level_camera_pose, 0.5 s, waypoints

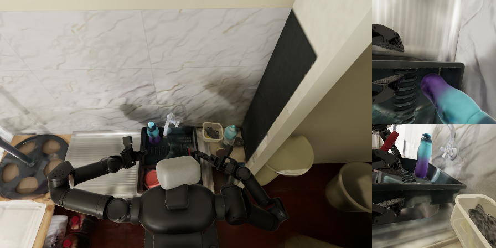R 78 1292 568, -76 37 53, 47 88 5, 48. L -290 1308 587, 15 80 58, 98 -22 4, 49. Camera 1375, 0 85 52, 100 -1 0
R519823392424537553547588505048 L428827397515580558598478504049

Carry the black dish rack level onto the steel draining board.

R520823392424537553547588505000 L427827397515580558598478505000
